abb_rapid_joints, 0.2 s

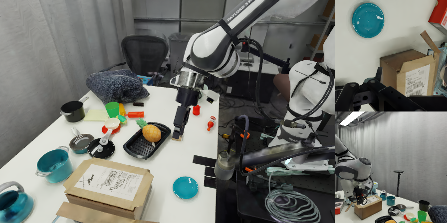R joints 14 -10 2 -148 55 142 -25, 438 211 235, 10 55 -83, 1 83 56, 87. Camera 352 686 686, 20 -79 -58, -97 -25 0
MoveAbsJ [14.0,-9.6,2.4,-147.8,55.4,141.8,-24.6], vmax, fine, tool0;
g_MoveTo 87.3;

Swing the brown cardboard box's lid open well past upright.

MoveAbsJ [15.6,-1.9,1.9,-144.1,68.6,146.3,-36.8], vmax, fine, tool0;
